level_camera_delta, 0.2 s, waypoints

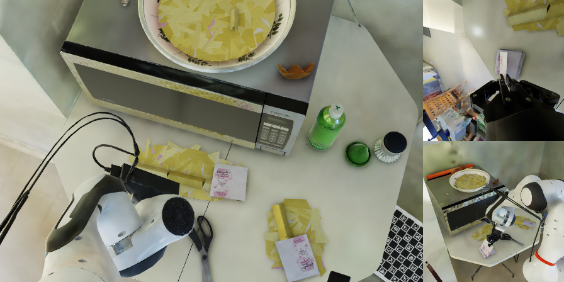R -238 1128 196, -49 87 11, 84 50 -20, 12. Camera 1218, -2 94 34, 100 2 0

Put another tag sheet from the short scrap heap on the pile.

R513516498500500500511
